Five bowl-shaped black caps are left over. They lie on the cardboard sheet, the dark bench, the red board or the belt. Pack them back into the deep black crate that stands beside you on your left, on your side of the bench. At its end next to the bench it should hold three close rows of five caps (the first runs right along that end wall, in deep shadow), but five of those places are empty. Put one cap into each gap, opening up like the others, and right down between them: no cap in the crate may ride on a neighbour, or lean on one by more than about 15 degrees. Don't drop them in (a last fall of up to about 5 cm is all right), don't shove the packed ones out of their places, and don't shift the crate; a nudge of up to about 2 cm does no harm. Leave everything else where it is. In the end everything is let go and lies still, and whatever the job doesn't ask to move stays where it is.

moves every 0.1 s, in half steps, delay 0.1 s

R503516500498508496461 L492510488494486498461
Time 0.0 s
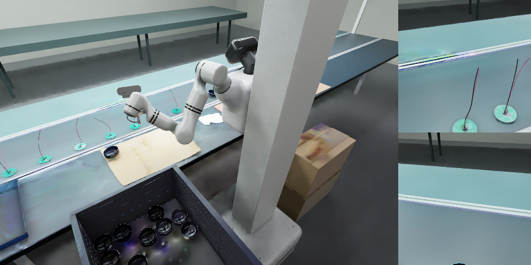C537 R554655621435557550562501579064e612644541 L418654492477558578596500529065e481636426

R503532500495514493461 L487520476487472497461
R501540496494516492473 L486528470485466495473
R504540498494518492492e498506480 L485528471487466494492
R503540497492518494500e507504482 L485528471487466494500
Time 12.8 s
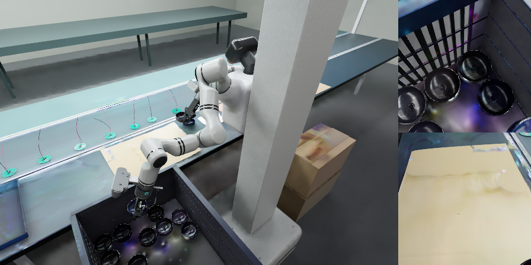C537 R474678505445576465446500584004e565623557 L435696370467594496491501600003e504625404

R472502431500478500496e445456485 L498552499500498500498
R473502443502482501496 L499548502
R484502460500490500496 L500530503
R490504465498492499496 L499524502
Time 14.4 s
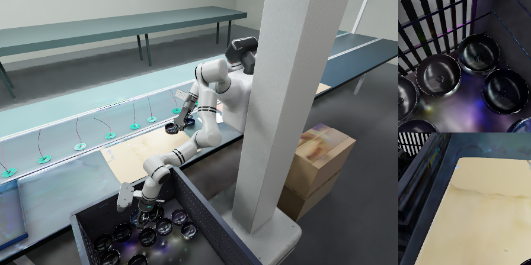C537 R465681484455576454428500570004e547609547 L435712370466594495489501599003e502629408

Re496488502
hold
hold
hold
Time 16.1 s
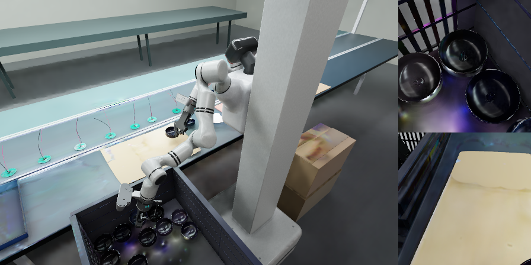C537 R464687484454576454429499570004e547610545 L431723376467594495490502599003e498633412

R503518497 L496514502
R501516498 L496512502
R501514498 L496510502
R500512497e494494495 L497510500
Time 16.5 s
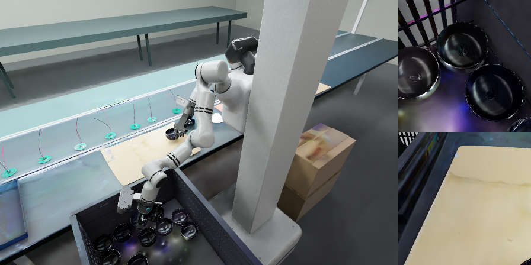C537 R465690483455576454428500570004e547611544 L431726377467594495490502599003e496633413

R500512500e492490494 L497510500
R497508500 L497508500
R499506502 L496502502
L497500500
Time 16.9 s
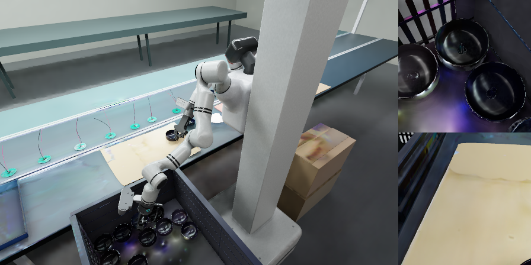C537 R464692484455576454429500570004e546610543 L431728377467594495490502599003e495633413

hold
hold
hold
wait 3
R500500500500498500514 L500500500502498501514
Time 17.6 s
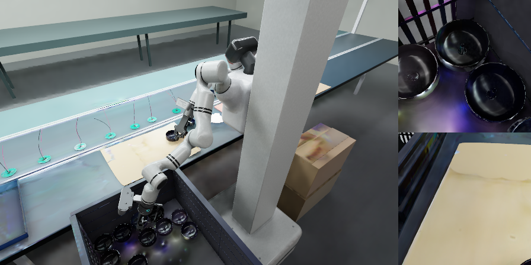C537 R465692483455576454428500570004e546611543 L430728377466594495490501599003e495633413

R500500500500498500509 L500500500502498501511
R500498500500502500506 L501500498500500500508
hold
hold
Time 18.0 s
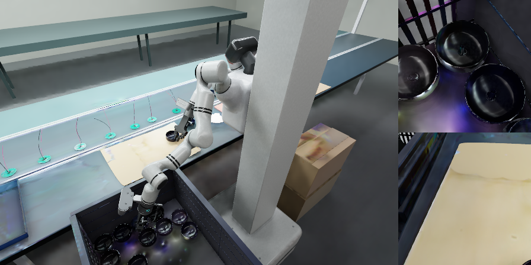C537 R465692483455576454429500570013e546610543 L430727377466594496489501599013e495633413

hold
R499468502 L500468500
R500436500 L500436500
R508450533502512501500 L516436509499512502500
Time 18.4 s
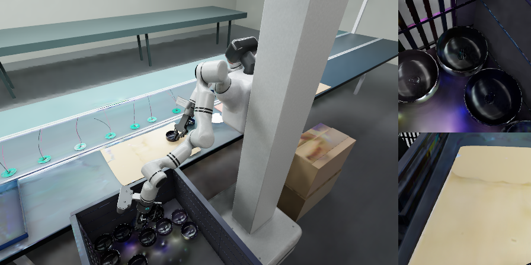C537 R465686482455576453429501570013e546606546 L429720377465593495489501599013e498633412

R521480562502526501500 L534448521500522500500
R516494558503520503500 L533470520501516498500
R514492554503520505500 L528466519500518500500
R522496561502530501500 L532456527502524501500
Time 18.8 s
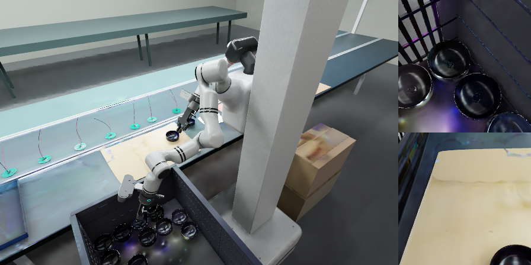C537 R469684493447576462444503583013e549599555 L434711381464593500504501600013e506632411

R518496550505518504500 L526466519502516501500
R518498552505520504500e543538539 L526468519500516500500
R528500560500530500500e554556541 L528456526502524501500
R521504549500522500500 L523466519502518501500
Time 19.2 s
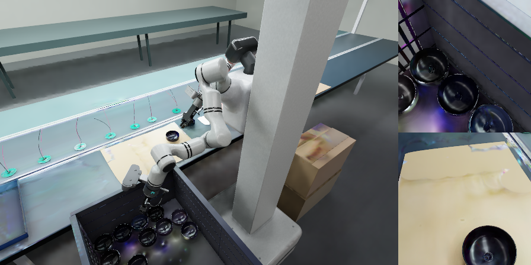C537 R473683504441576474460500591013e555601562 L439702386463593506520501598013e512630409

R521504549500524500500 L523464517502516501500
R529500556499532502500 L526454528502522501500
R522502545502522501500 L521466518502516501500
R522500545500522500500 L520466520500518503500
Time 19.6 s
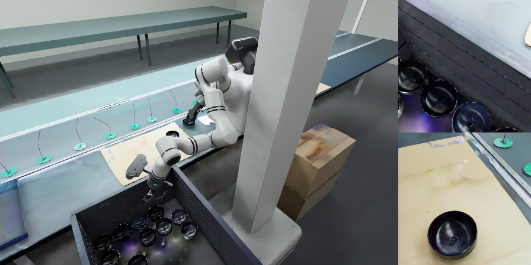C537 R478684515437576485476499597013e563609566 L443695390463592512532501595013e516628408

R526498556499532502500 L525456529500524503500
R521502544500524500500 L519468521502516501500
R520500541500522500500 L519470521500516500500
R526498553499530502500 L521458531500524503500
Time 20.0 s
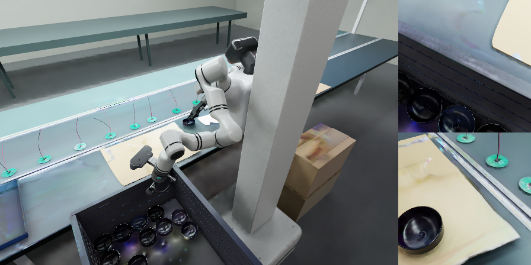C537 R482684524435576497495500600013e568613568 L447688395464592517545501589013e519626406

R522500542500522500500 L515470523502518501500
R522500542500524500500 L515474526500518500500
R527498555497532500500e527526499 L517466538502524501500
R522500539498522499500e521520500 L514474527502516501500
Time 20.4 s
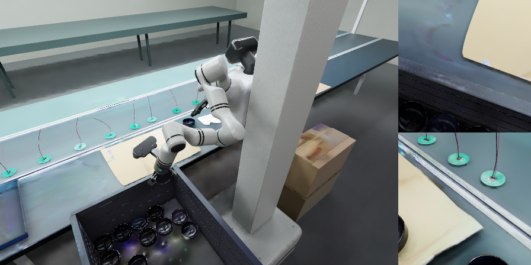C537 R487684536436576511516499599013e571616568 L450681402466591524559501581013e521624405

R521500537499524502500 L511480530502518501500
R527498549499532502500 L514476546502526501500
R521502537500522500500 L510482535502518501500
R519500537499522502500 L507488538502518501500
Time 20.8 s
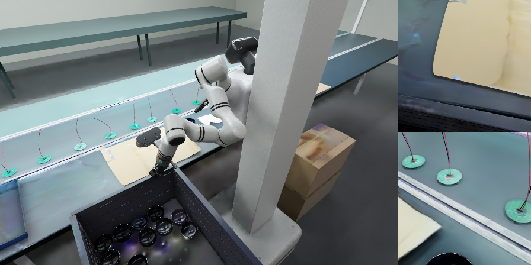C537 R492684545439576522533499594013e575619568 L452677409468590529569501572013e522623404

R528498550497530500500e507500504 L510488553502524501500
R522500539500522500500e499490507 L506492542502518501500
R519498540502522501500 L504498545502518501500
R527498552499530502500 L506498561502526501500
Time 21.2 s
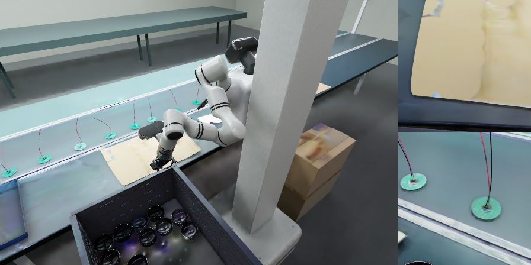C537 R497684554444576533549499587013e576620568 L453675417471590533578502563013e521623404

R520500538499522502500 L504500548503520500500
R522500539500524500500 L502502547503518500500
R528498553500532500500e493488505 L502504562502526501500
R520500535499522502500e491480511 L504502548502520501500
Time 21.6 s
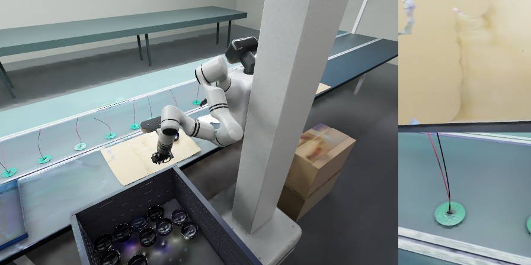C537 R502684564452577543567500574013e576620568 L454675428477589539587501549013e518625405

R519498540502520501500 L503504549503518500500
R527498555500530500500 L502506562503524500500
R520498541500524500500 L501504548503518500500
R521500537499524502500 L499506547502518501500
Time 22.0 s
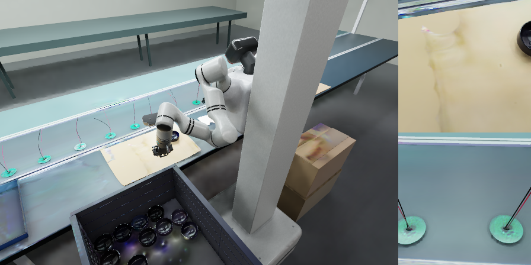C537 R506683574460576551578499562013e576618569 L454676438482588543593501537013e514627406

R528500547499530502500e496488507 L501510564502526501500
R522500539500522500500e494482508 L501506551503520500500e480502499
R520498541502522501500 L499506547502518501500e477500499
R527500552500530500500 L499510560502524501500
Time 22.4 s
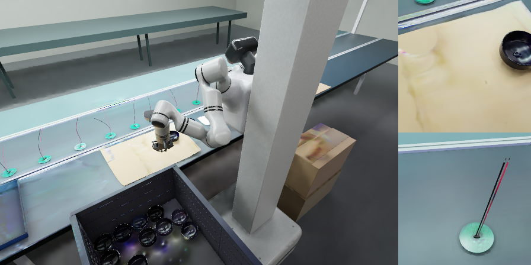C537 R511684582470576557588500547013e575617570 L455677448488588546597501523013e510628407

R522500539500524500500 L498506551502518501500
R518500534499522502500 L497506547502518501500
R520500538499524502500 L500508550500520500500
R520500541502524501500 L498506551503520500500
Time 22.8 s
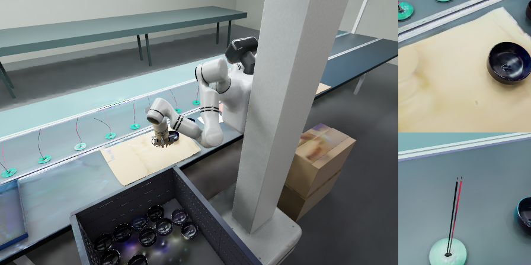C537 R516684591481577561595499530013e575616570 L455679459495587549600501509013e505630409

R510500522502512501500e495488506 L498504527502510501500
R507500514499510502500e495486506 L497504521500508500500
R509498521499512502500 L499504526500510500500
R507498522502512501500 L501504527500510500500
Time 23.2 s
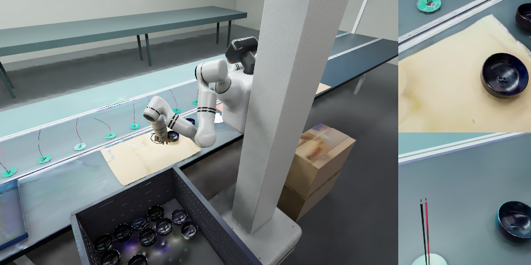C537 R519684596488577563598499520013e574615570 L454680465499587550600501501013e500631410

R505500515502510501500 L500504521500508500500
R504500511500508503500 L499504517
R503500508500506503500 L500502513500504500500
R503500508499506502500 L500502513501504498500
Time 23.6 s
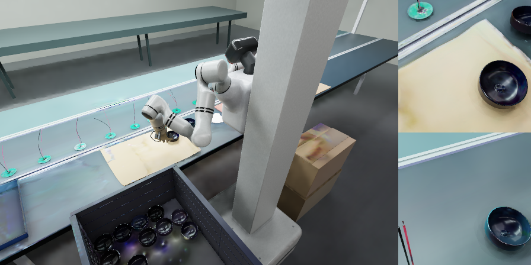C537 R521684599491576564599499515013e574615570 L454681468501587550600501497013e497632412

R504500511 L500502513501506498500
R502500510502504501500 L500502513
R503500508502506501500 L501502511500504500500
L500502506
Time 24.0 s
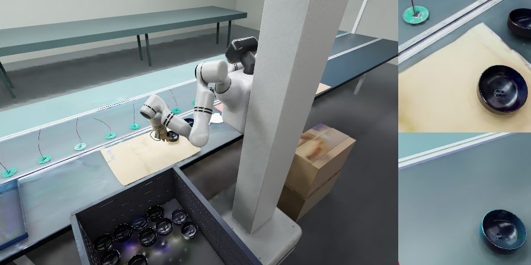C537 R522684601494576564599499511013e574615571 L454681471503587550600501494013e496632412

R496498499
R496500499
hold
hold
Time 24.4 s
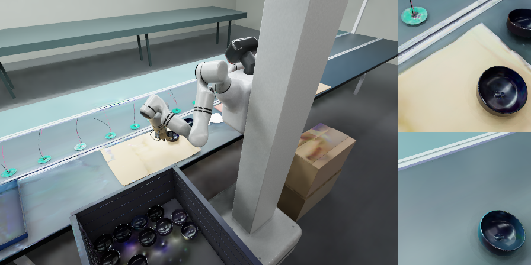C537 R522684601494576564599500510013e574615570 L454681471503587550600500494013e495632413

hold
hold
R489500528500500500512 L496500526503500500513
R480502557500500500512 L493502552504500501513
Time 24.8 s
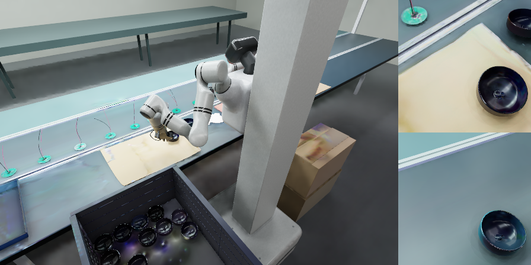C537 R521685603494577564599499511016e574614571 L454681472503586550600500494017e494633414

R485496558502500501509 L496500551504500501508
R485500555 L496500551506500500500
R480504564502502501500 L492504556
R483502557 L494504550506502500500
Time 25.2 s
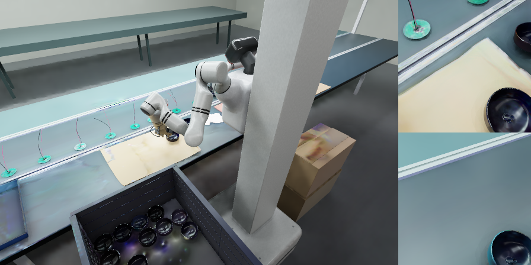C537 R517685616494576565599500510025e573612571 L452682483503585553600501494025e491635418

R482510545 L494508547
R482518543 L495514543503500500500
R485516540502500501500 L496512541
R487512528 L498510530504498498500
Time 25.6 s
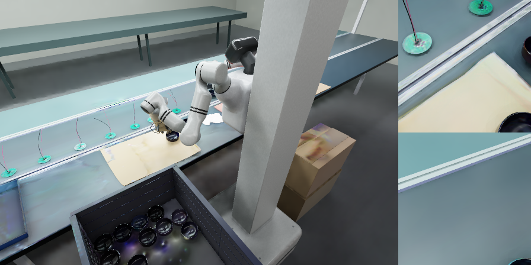C537 R514688625494575566600500510025e570612570 L451684492503584554600501493025e489638423

R492518512 L500516516
R496522502 L502522504
R498522496 L503522500
R501518498 L503518500
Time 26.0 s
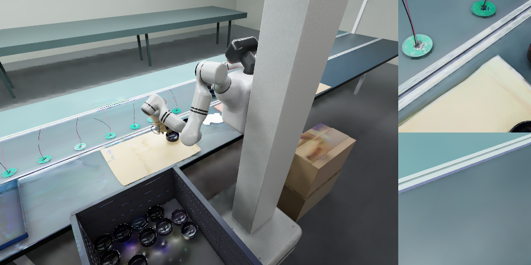C537 R513691627493575566599500510025e569613568 L451688494503583556600501493025e490639425

R500514500 L503514500
R502512501 L503512500
R500512500 L503512500
R501514498 L503514500
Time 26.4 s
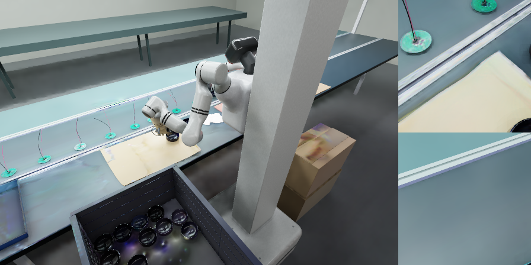C537 R513694627493575566599500510025e568614567 L451690494503583556600501493025e491640425

R501512498 L503512500
R503508500 L501506498
hold
hold
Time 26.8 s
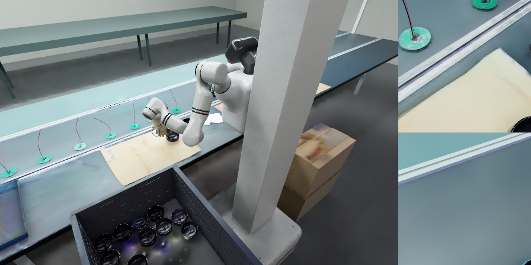C537 R513695627493575566599500510025e568615567 L451691494503583556600501494025e492640425

hold
hold
R500500500500500500475 L500500500500500500475
R500500500500500500475 L502500501500500500475
R500500500500500500486 L502500501500500500486
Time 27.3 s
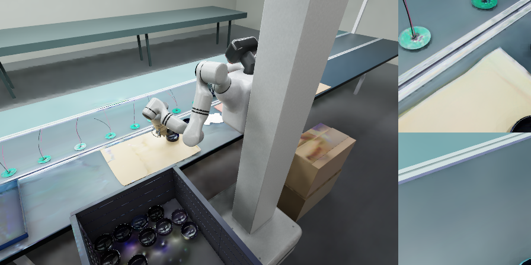C537 R513695627493575566599500510002e568615567 L451692494503583556600501494003e492640425

hold
hold
hold
R500472500 L500472500
R500444500 L500444500
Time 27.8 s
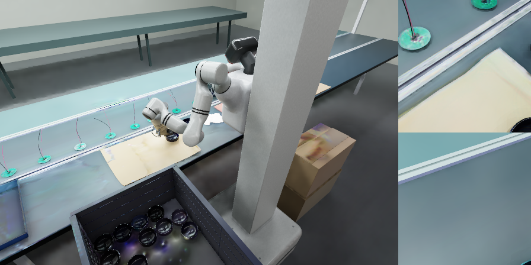C537 R513694626493575565599500510002e568613568 L451690494503583555600500494003e490639425

R499428507 L497432500
R502426507 L497432500
R500454506 L497460500
R500484506 L497486500
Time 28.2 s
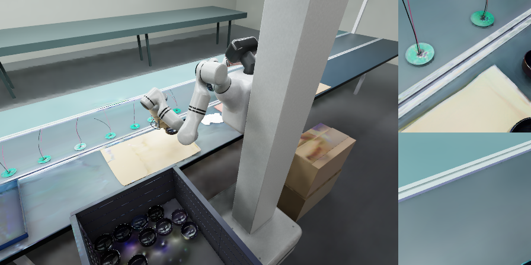C537 R513682627493575566599500510002e570609571 L451678494503583556600501494003e486637424

hold
hold
hold
R491494479500490500498 L499496470502488501498
R484490457500480500498 L500494442502478501498
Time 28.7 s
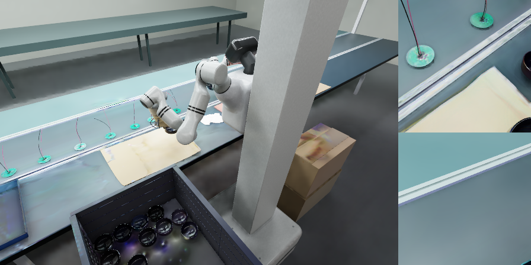C537 R512681623489575565599500516002e572608573 L451677490499583556600502499003e490637421

R485490456500478500498 L502500430501474498498
R488492458501480498498 L503498432501472498498
R485492456501478498498 L503496429501472498498
R485494456500478500498 L505498433501474498498
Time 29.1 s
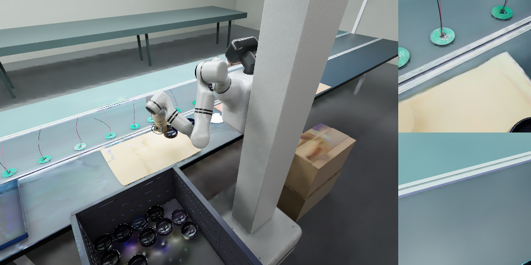C537 R508680614480575563596500530002e575608574 L451676477490582556599501516003e500636417

R488496458500478500498 L503498432501472498498
R486498454501478498498 L504496430503470500498
R485498459501480498498 L505496436502474501498
R484498454500478500498 L505496436500474500498
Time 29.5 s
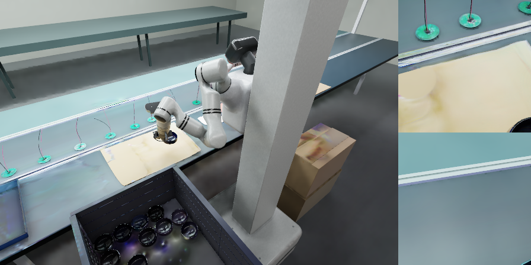C537 R505679605471575559590500544002e577609575 L451675464479582554594501534003e512634414

R482498450500476500498e514514499 L503494432500470500498
R484498457500480500498e510514498 L504496440500474500498
R485500453499480502498 L507494440500474500498e552480494
R481502445500474500498 L507492433500470500498e556476496
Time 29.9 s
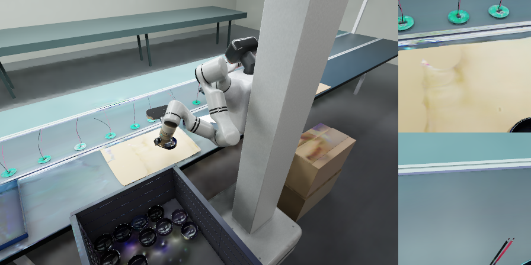C537 R501679595462575554581500558002e579610575 L452674451470582549586501551003e522632413

R485502456500478500498 L507496440500472500498
R484500457500480500498 L508496441501472498498
R480500449500476500498 L509494434501468498498
R484500454500480500498 L507496446500474500498
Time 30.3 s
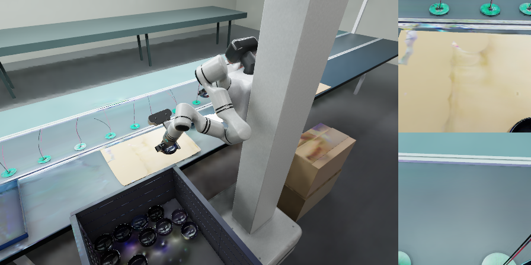C537 R498679585454576546570500571002e579611575 L453673438460582541573501568003e531628414

R482500453502478501498 L509498447500474500498e537478503
R477502444502472501498 L509496434500468500498e541474501
R482502453500480500498 L508498444498474499498
R484500454500480500498 L509498447500474497498
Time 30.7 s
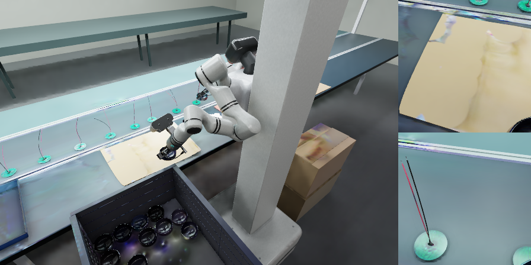C537 R494679575447575539559500581002e579611575 L455672427454582533560501580003e538625415

R480500441500472500498 L509498434501468498498
R485500453500480500498 L507500446500474500498
R485500456500480500498 L509504447498474499498e526482506
R480502441500472500498 L509506434498468499498e527480505
